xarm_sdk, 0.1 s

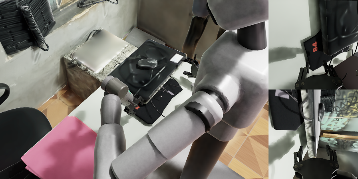R 275 -214 73, 96 3 -29, 29 1 96, 72. L 299 114 68, -3 -44 -90, -6 -89 44, 43. Camera -109 616 1002, 40 -48 -78, -77 -64 0
right.set_servo_cartesian([274.8, -213.7, 72.9, 107.0, 0.0, 91.7])
right.set_gripper_position(850)
left.set_servo_cartesian([299.2, 114.1, 68.1, 153.6, -0.1, -3.8])
left.set_gripper_position(510)

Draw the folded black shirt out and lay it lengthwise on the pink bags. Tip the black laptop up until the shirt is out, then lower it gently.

right.set_servo_cartesian([274.7, -213.7, 72.5, 107.0, 0.0, 91.9])
left.set_servo_cartesian([299.4, 116.3, 67.4, 153.9, -0.1, -3.7])
